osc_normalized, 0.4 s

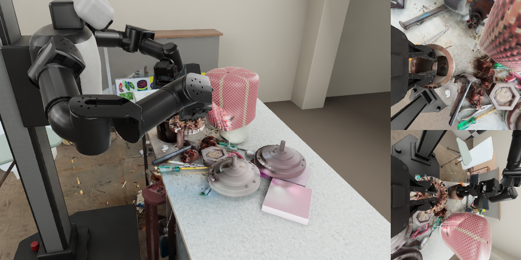R 400 -129 224, 1 76 -65, 100 -1 -1, 12. L 376 142 84, 8 -4 -100, -59 -80 -2, 33. Camera 197 -1088 720, 21 85 -49, 97 -23 2

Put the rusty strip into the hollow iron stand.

[0.000, 0.000, 0.000, 0.000, 0.000, 0.000, 1.00, 0.016, -0.012, -0.293, -0.002, 0.013, 0.009, 0.03]
